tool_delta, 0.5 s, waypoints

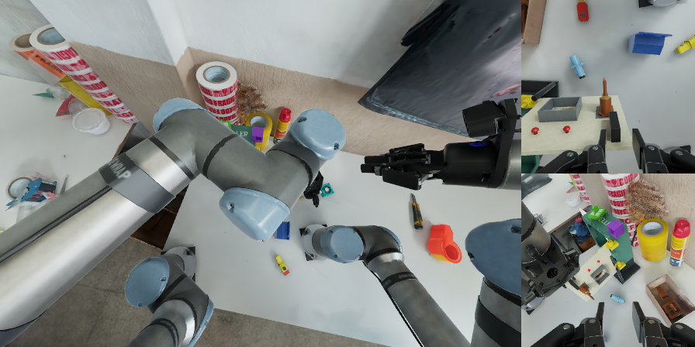R 278 309 159, -64 70 32, 65 26 72, 34. L 46 476 120, -15 99 -5, 0 -5 -100, 32. Camera 762, 7 92 38, 100 -7 0

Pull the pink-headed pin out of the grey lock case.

R500500500500500500501 L501508446457539516501
